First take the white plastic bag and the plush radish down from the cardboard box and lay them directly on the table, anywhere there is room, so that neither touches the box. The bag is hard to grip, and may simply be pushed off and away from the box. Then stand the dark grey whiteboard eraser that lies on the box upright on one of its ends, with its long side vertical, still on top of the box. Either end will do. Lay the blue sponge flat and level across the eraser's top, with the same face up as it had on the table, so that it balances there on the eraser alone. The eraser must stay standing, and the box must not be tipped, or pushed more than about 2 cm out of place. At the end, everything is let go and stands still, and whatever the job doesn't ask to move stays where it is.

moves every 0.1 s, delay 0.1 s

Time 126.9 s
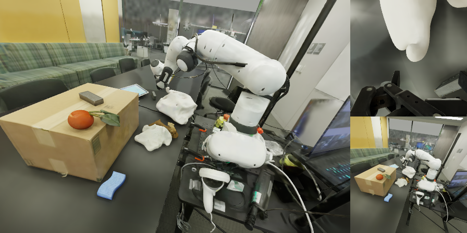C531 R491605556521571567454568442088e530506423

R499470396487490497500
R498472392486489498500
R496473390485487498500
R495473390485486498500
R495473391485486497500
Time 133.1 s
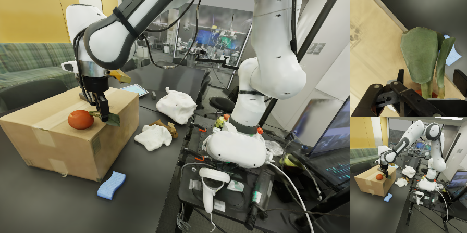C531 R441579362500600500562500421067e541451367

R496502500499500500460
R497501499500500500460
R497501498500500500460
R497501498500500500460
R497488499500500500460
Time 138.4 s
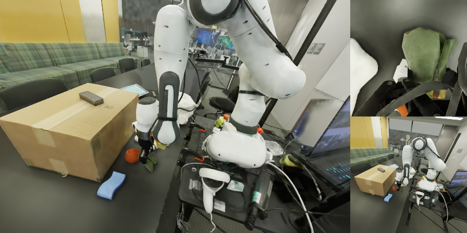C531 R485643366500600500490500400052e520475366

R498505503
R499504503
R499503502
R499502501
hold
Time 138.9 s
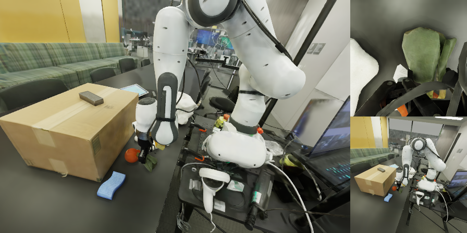C531 R484644366500600500488500401052e519476367

hold
hold
hold
hold
R501500501500500500536
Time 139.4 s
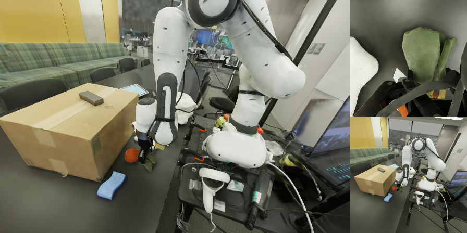C531 R483644366500600500489500401052e519476367

R501500501500500500536
R501500500500500500536
R501500500500500500529
R500499499500500500521
R500499499500500500512
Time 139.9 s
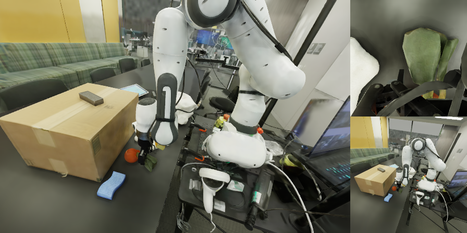C531 R484644367500600500489500401080e519476367

R500483499
R500468499
R499448500501495500500
R502431501502490498500
R503416504507474496500
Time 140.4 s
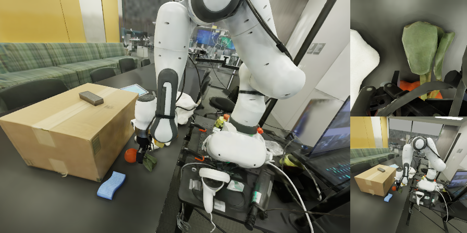C531 R481639367498600500491500400088e522472367

R503407507511461495500
R503403509514451495500
R504403508514447494500
R500409511515445494500
R495415515515444494500
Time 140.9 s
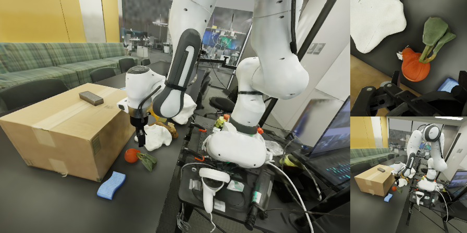C531 R475606368498599514550513414088e543451364

R486424520515444494500
R478431523515444494500
R467440526516443495500
R457446528517443495500
R448454531517443495500
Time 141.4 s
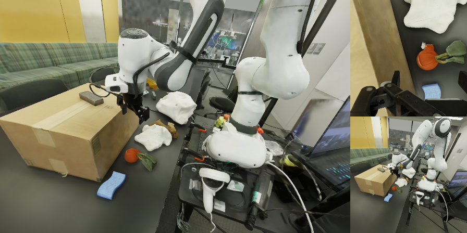C531 R464581374487596525595519474088e557442368

R442459534517444495500
R435464535517444496500
R430468535517443496500
R426473533516443496500
R426478530516445496500
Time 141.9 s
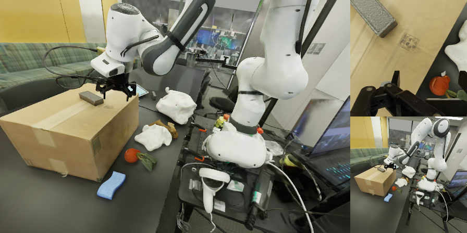C531 R444567385473592528590514542088e556442370

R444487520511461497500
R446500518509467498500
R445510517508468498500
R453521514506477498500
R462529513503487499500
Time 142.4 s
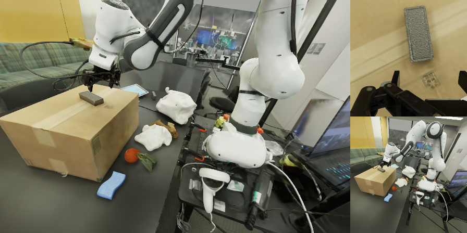C531 R422564395462590523554501584088e546448374

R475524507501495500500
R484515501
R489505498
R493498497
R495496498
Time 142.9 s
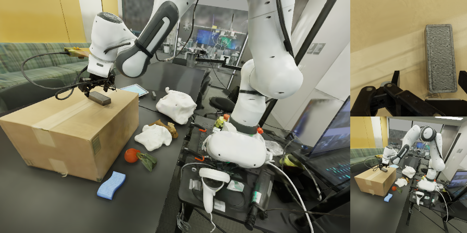C531 R417571397462590522550500586088e539453376

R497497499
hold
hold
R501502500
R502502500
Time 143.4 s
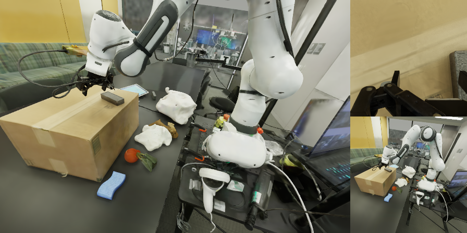C531 R416570397461589522550501586088e538453376

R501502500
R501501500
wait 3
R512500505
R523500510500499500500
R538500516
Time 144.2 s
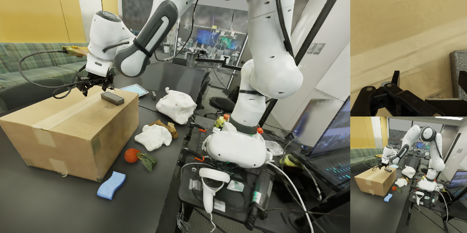C531 R417571398462590522551500586088e540452377

R550497520500497500500
R557493521501496501500
R561491521501496501500
R555490516501496502500
R548491511501497502500
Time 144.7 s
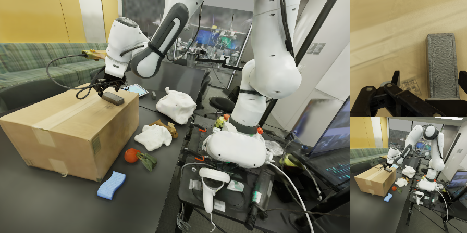C531 R432572406462590521549500587088e545448379

R534492505500497502500
R522493500
R513494498
R509495497
R507495497
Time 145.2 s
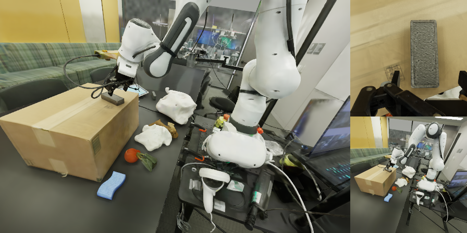C531 R438572408462590521548500588088e551445380

R507495497
R507495498
R506496500
R504497501
R501499502
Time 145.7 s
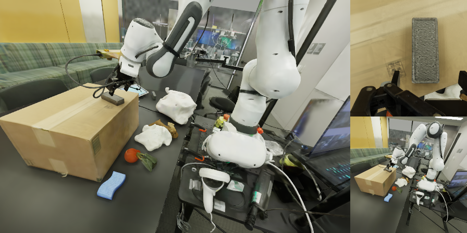C531 R440570407460589520547501589088e553444379

R499500502
R498501501
R498502501
R498502500
R498502500
R498502500
R498502500
R498502500
R498502500
R493512501
R488521502
R484528504
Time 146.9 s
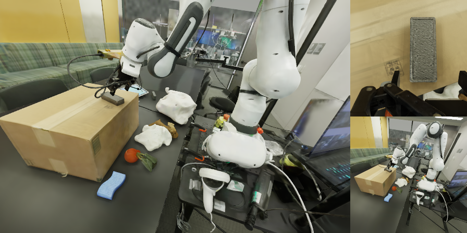C531 R441571407460589520546501589088e552445380

R481532506
R481528505
R482523505
R485514503
R488506502
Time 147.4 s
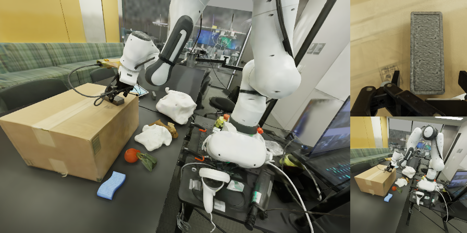C531 R437582409460590520546501589088e544450381

R491501501
R494499500
R495498500501501500460
R496499500501501500460
R496499499501501500460
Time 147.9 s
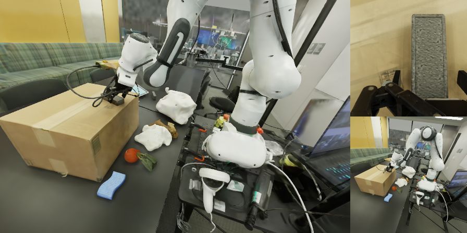C531 R435582409460589520547501588076e542451381

R498500500501501500460
R500501501500500499460
R501501501500500499460
R501501501500500499460
R501501501500500499460
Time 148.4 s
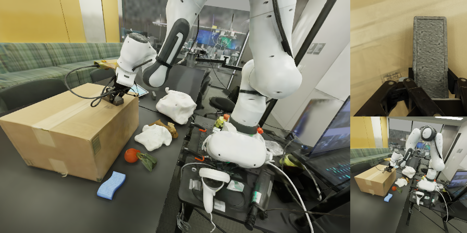C531 R434582409460589521547501588049e541451380

R502490501500500499460
R502479501
R502479500
R503481499
R505487498
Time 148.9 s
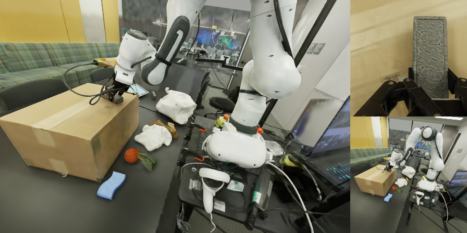C531 R434579410460589521548500588049e543451381

R506492497
R506496497
R506498498
R505499499
R504500499
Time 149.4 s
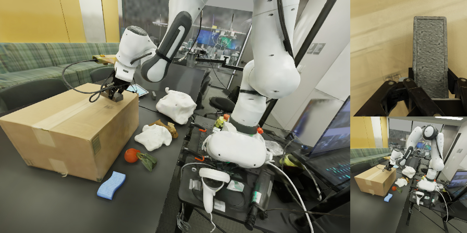C531 R434577409460589521547500588049e545449381

hold
hold
hold
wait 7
R498495499496505495490
R498490497493510489490
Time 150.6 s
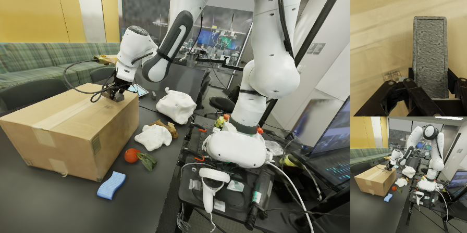C531 R436577409462590520548501588049e546448381

R497482495487516481490
R495475493484519477490
R493472492480521475490
R492473492478523475490
R490478493475523477490
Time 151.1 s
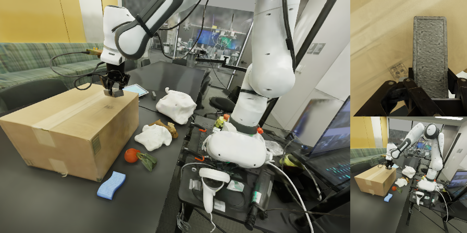C531 R437569406489599509567500574049e546448383

R486485494473524478490
R484491495471525479490
R483494495470526480490
R482497495469526482490
R482497495468526484490
